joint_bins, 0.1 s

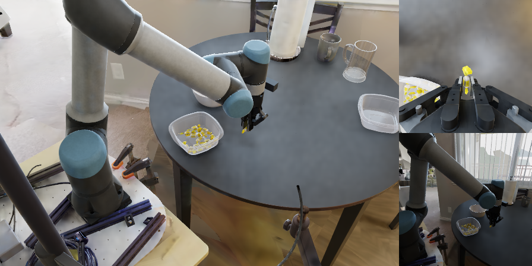R joints -212 -76 116 -130 -90 -37, 500 -157 102, 0 0 -100, 8 -100 0, 12. Camera -208 -646 916, 49 50 -71, 71 -70 0

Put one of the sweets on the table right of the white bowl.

126 138 115 131 128 128 0
